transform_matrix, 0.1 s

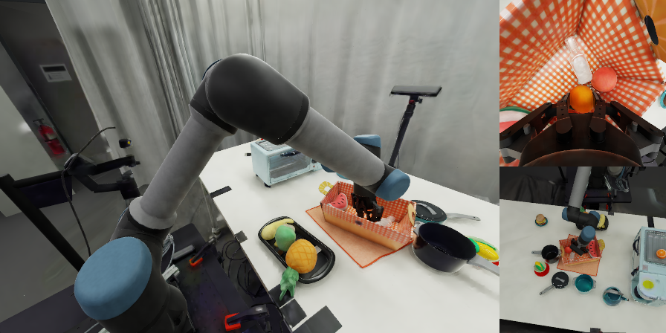R 672 -167 42, -14 -23 -96, -52 -81 27, 44. Camera 105 -327 558, 49 73 -48, 80 -60 -10
matrix: 0.840 -0.525 -0.141 0.672 -0.543 -0.807 -0.233 -0.167 0.009 0.272 -0.962 0.042; gripper: 0.044

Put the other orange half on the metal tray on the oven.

matrix: 0.840 -0.525 -0.141 0.675 -0.543 -0.807 -0.232 -0.163 0.008 0.271 -0.962 0.060; gripper: 0.004
